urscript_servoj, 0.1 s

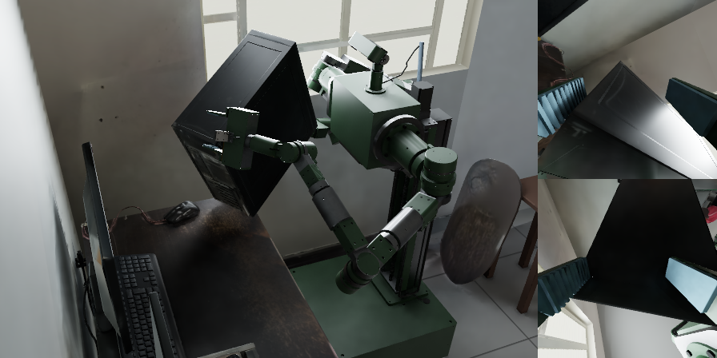R joints 29 -95 -71 -126 145 62 42, 166 -304 175, 84 42 34, -41 91 -10, 86. L joints 3 61 -30 -106 -70 40 -91, 551 64 426, 47 -87 -14, -27 -30 91, 86. Camera 871 1411 1201, -28 -78 -56, -94 34 0
servoj([0.5023, -1.6529, -1.2438, -2.2004, 2.5380, 1.0905, 0.7366]) # right
rq_move(0) # right
servoj([0.0549, 1.0600, -0.5259, -1.8587, -1.2182, 0.6901, -1.5804]) # left
rq_move(0) # left

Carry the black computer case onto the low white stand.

servoj([0.4952, -1.6598, -1.2338, -2.2007, 2.5533, 1.1115, 0.7244]) # right
rq_move(1) # right
servoj([0.0491, 1.0784, -0.5259, -1.8487, -1.2250, 0.6830, -1.5793]) # left
